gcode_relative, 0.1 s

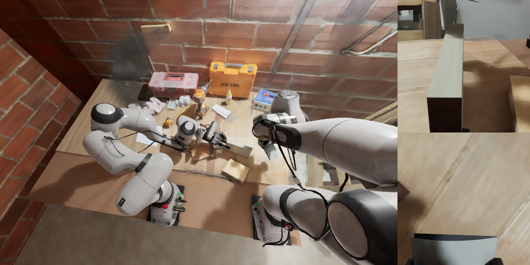R 312 -253 145, -10 -9 -99, 53 -85 2, 63. L 326 -48 51, -25 -91 -33, -96 27 0, 20. Camera -99 20 929, 49 13 -86, 14 -99 -7

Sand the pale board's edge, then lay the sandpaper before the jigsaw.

T1 G91 G1 X-0.4 Y17.4 Z0.6 A0.7 B-0.6 C6.4 S22.4
T2 G91 G1 X0.0 Y0.0 Z0.0 A0.0 B0.0 C0.0 S0.3
